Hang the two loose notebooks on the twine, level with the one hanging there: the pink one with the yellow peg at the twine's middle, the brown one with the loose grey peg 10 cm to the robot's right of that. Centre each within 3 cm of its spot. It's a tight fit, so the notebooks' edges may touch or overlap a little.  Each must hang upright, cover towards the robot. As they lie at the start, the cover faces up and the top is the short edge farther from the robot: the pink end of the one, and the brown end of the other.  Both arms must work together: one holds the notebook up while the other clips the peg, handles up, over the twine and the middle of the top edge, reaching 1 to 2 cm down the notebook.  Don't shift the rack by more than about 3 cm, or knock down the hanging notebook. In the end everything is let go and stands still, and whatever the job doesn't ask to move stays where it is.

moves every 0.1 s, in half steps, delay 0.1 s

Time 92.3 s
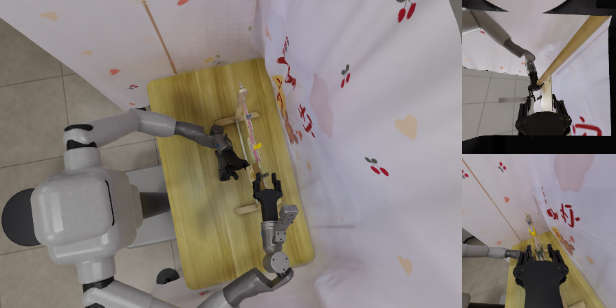C583 R524744265495520598596527500045e467747150 L510778263544441432588544519057e405796319

R506476489 L512506510503496506511
R508472488 L509512515503494506500
R508472488 L505516515503494506500
R500476490 L499520515501494506500
R492482489 L491518516501492506500
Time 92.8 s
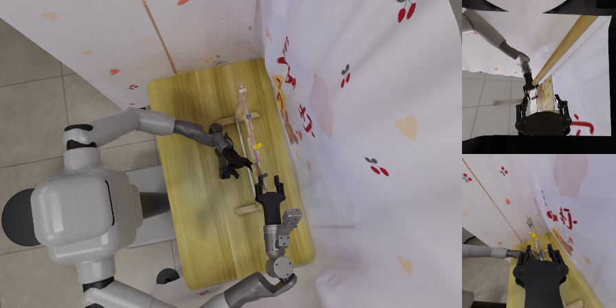C583 R526739262494520598596527500045e468744150 L512780265549445432585548523071e404795321

R488486490 L489520516501494506500
R490488490 L489518514503496506500e481496518
R490490492 L492516514503494504500
R493492495 L493512507
R489494496 L493512503501498504500
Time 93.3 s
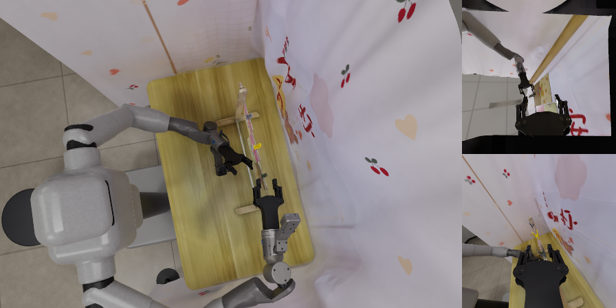C583 R524736260495519598596527500045e467744147 L510785268555449434582551528071e399795324

R487498496 L491512506
R487498494 L489512506
R489500496 L491510506
R489500496 L493508505500498502500
R489502498 L495508505
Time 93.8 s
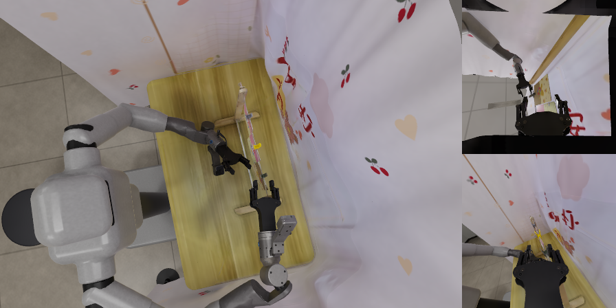C583 R521734259495519598596527500045e465744145 L508787269556450434580552528071e396796324

R491500498 L495508505
R491500498 L495506507
R491500498 L495506507500498502500
R493502497 L497506507
R493500497 L497504505
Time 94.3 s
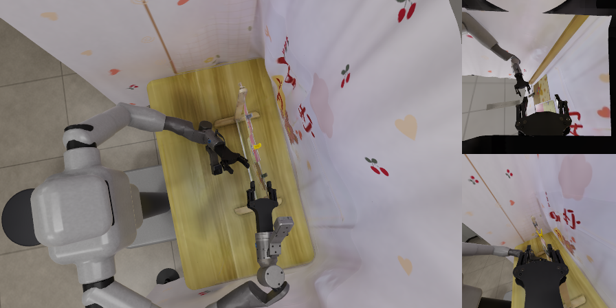C583 R519734258495519598596527500045e464744143 L507789270557451434579553529071e395796325

R494500499 L497504505
R494500499 L495504505500498500500
R494502499 L495506505
R493502497 L497504505
R493502497 L497504505
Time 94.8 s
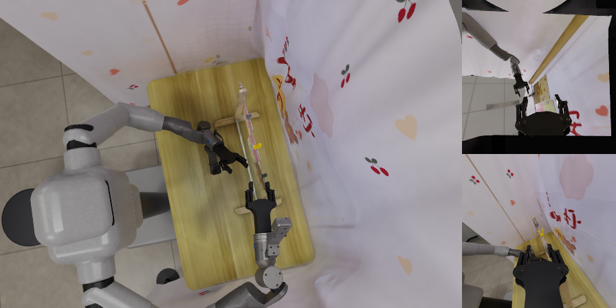C583 R518734257495519598596527500045e464744142 L506790270558452434579554530071e393796325

R493500497 L497504507500498500500
R494500499 L497506507
R494500499 L497506505
R496502499 L499502504
Le498496509
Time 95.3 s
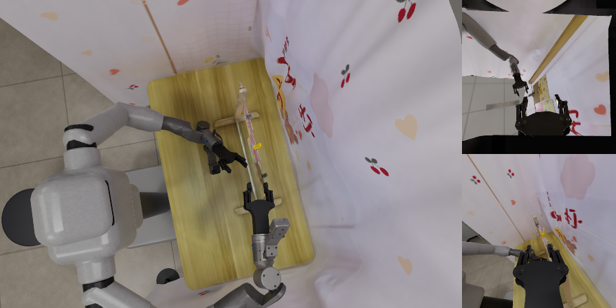C583 R517734257495519598596527500045e463744141 L505791271558452435579554531071e393796325

Le498496509
hold
hold
hold
hold
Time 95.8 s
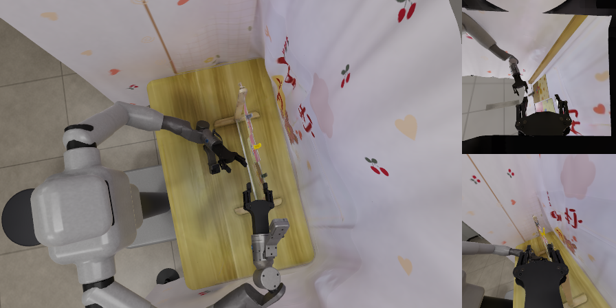C583 R516734257495520598596527500045e463744141 L505792271559452435578554531071e393795326

hold
hold
hold
hold
hold
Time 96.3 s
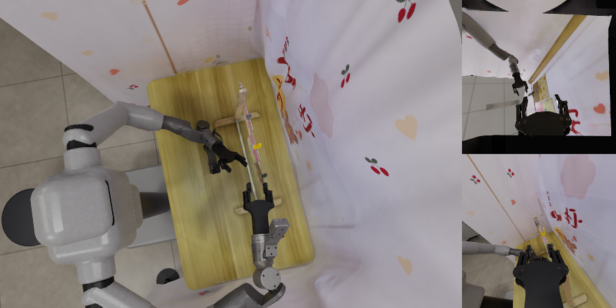C583 R516734257495520598596527500045e463744141 L505791271559452435579554531071e393795326

hold
hold
hold
hold
hold
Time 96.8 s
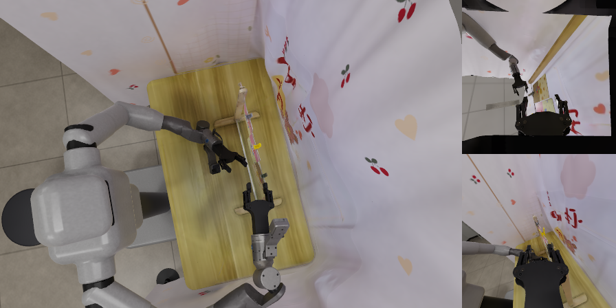C583 R516734257495520598596527500045e463744141 L505791271559452435579554531071e393795326

done
